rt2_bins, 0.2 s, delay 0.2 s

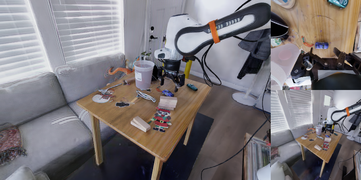R 548 -44 44, -1 0 -100, -97 25 0, 88. Camera 339 587 433, 47 -71 -53, -83 -56 1

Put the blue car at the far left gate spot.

0 129 127 120 128 127 124 0
